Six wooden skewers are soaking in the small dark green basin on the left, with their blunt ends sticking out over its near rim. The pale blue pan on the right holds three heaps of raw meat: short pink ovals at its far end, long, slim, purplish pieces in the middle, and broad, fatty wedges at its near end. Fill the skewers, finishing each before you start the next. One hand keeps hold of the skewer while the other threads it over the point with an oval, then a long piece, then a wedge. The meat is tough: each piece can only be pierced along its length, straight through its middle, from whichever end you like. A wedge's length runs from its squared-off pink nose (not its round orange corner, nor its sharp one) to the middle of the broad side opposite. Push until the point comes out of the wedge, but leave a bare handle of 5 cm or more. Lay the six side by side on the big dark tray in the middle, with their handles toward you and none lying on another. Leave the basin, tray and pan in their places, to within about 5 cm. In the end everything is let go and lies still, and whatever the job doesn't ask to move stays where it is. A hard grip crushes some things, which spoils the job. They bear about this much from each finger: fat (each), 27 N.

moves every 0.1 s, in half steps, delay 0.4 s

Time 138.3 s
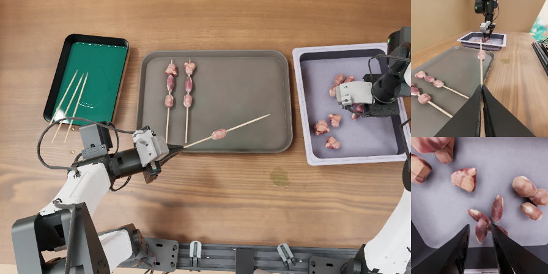C572 R589713333497600501499499600037 L473695304588534534536499407003

R506496502
R504496502
R504496502
R504496502
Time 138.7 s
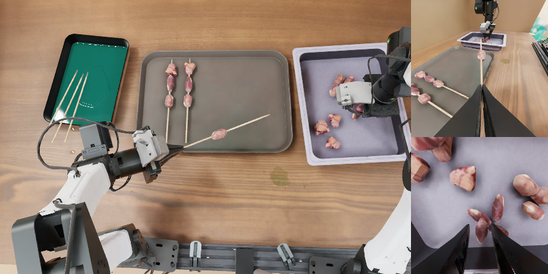C572 R589713333498600500500500600037 L473695304588534534536499407003

R502496504
R502496504
R504496504
R504498504
R504496504
R502498504
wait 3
R500500500500500500474
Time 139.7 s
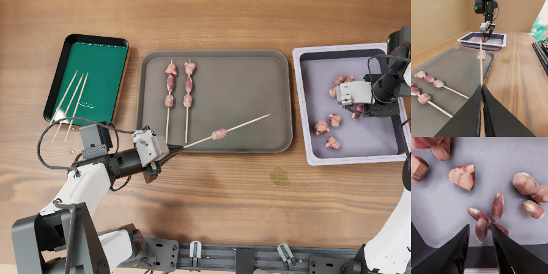C572 R589713334498600501500499600037 L473695304588534534536499407003

R500500500500500500474
R500500500500500500487
R500500500500500500490
R500500500500500500490
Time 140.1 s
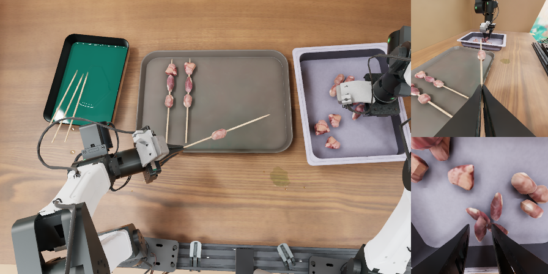C572 R589713334498600501500499600030 L473695304588534534536499407003

R500500500500500500490
R502494506502500498490
R503488510504500498490
R503470512506498498490
R503456510506498498490
R490424503504484498490
R476396498504472496490
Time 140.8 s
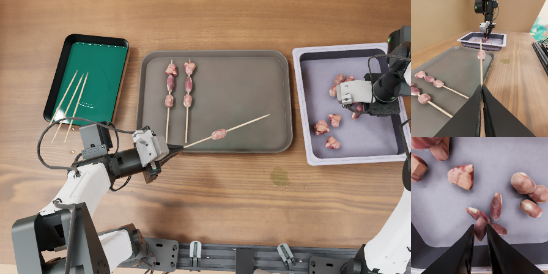C572 R590712334499600501500499600022 L473695304588534534536499407003

R419402490506460496490
R361416483508452497490
R317438474508450499490
R309462459502456500490
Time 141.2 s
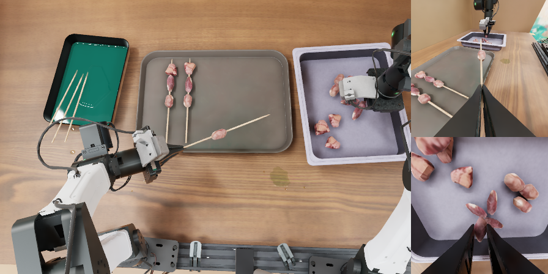C572 R590707334498600500499500600022 L473695304588534534536499407003

R327480453498466500490
R343484452496474500490
R379484461498486500490
R408484475
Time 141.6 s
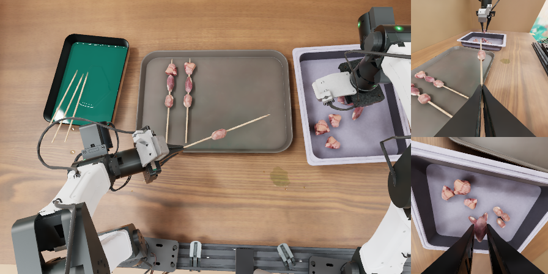C572 R568696334500600503474498596022 L473695304588534534536499407003

R435484489504500500490
R448488494
R464496493
R479500492
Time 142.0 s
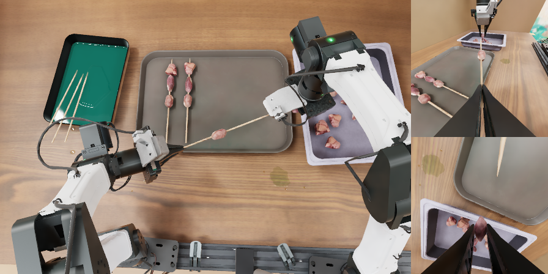C572 R543695328500600500458500591022 L473695304588534534536499407003

R488502493
R492500493
R492500493
R492500493
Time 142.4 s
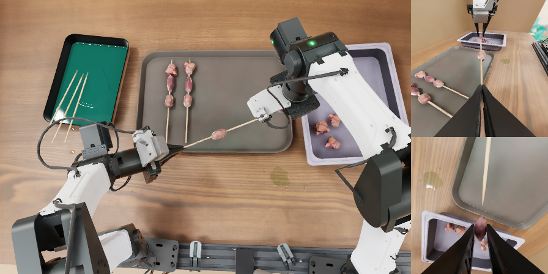C572 R535693328499600503458497591022 L473695304588534534536499407003

R492502493
R492500495
R494500496
hold
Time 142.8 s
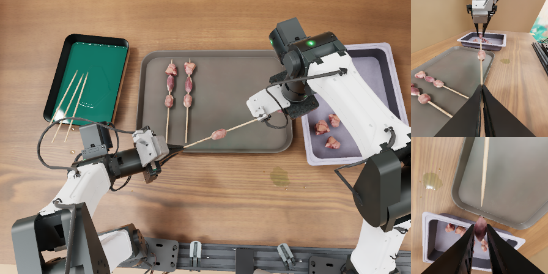C572 R535693328500600502459498591022 L473695304588534534536499407003

hold
hold
hold
hold
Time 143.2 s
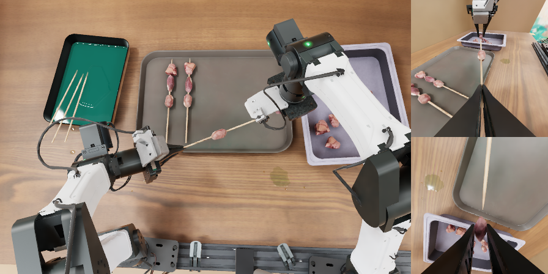C572 R534694327500600502458498591022 L473695304588534534536499407003

R500502500
R498502498
R496502498
R492504495
R490504495
R486504495
R486504493
R483504493
R481504493
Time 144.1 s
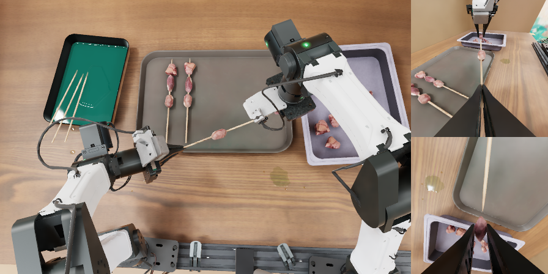C572 R533694327500600502458498591022 L473695304588534534536499407003

R467502487500502498490
R455500485500502496490
R434500477
R418500472
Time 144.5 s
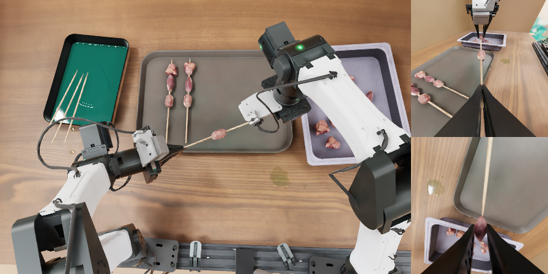C572 R530694325500600502457498590022 L473695304588534534536499407003

R418500470
R422500472
R443500482500506502490
R459500489
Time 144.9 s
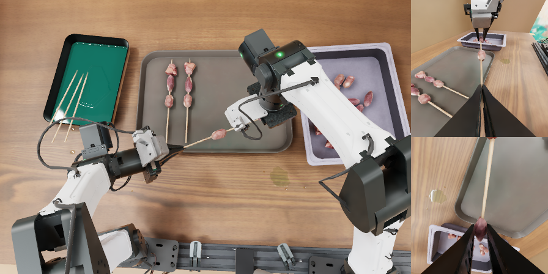C572 R522694322503600502456499590022 L473695304588534534536499407003

R477500492500504502490
R484500495
R488498497
R490498499
